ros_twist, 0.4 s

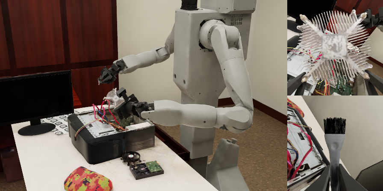R 549 -231 303, 72 67 -18, 59 -46 67, 13. L 531 144 285, 24 -95 -20, -86 -30 41, 82. Base. Head 0 48. Camera 934 1579 881, -32 -88 -34, -94 34 0

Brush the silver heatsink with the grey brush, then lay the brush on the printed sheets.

right_twist: {linear: {x: -0.026, y: -0.114, z: -0.008}, angular: {x: 0.14, y: 0.30, z: -0.38}}
right_gripper: {position: 0.000}
left_twist: {linear: {x: 0.014, y: 0.076, z: -0.024}, angular: {x: 0.36, y: 0.06, z: 0.03}}
left_gripper: {position: 0.070}
cmd_vel: {linear: {x: 0.000, y: 0.000}, angular: {z: 0.003}}
head: {pan: 0.00, tilt: 0.00}
